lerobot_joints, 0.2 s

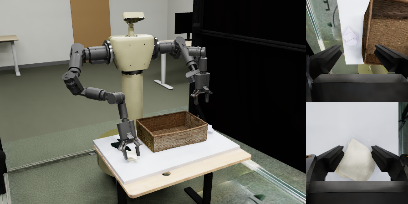R joints -31 70 26 -62 45 70 40, 604 -276 30, 39 2 -92, -1 -100 -3, 62. L joints -140 -92 126 -92 -33 130 -49, 471 289 210, 1 0 -100, 0 -100 0, 75. Camera 1909 -836 874, -83 44 -34, 47 88 0
{"right_j1.pos": -30.6, "right_j2.pos": 70.5, "right_j3.pos": 26.0, "right_j4.pos": -62.4, "right_j5.pos": 44.7, "right_j6.pos": 69.9, "right_j7.pos": 40.0, "right_grip.pos": 80, "left_j1.pos": -139.7, "left_j2.pos": -91.9, "left_j3.pos": 125.8, "left_j4.pos": -91.5, "left_j5.pos": -33.4, "left_j6.pos": 130.3, "left_j7.pos": -49.4, "left_grip.pos": 97}

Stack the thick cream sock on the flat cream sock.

{"right_j1.pos": -31.5, "right_j2.pos": 69.9, "right_j3.pos": 25.8, "right_j4.pos": -63.8, "right_j5.pos": 44.1, "right_j6.pos": 69.3, "right_j7.pos": 40.9, "right_grip.pos": 77, "left_j1.pos": -139.7, "left_j2.pos": -91.9, "left_j3.pos": 125.8, "left_j4.pos": -91.5, "left_j5.pos": -33.4, "left_j6.pos": 130.3, "left_j7.pos": -49.4, "left_grip.pos": 100}
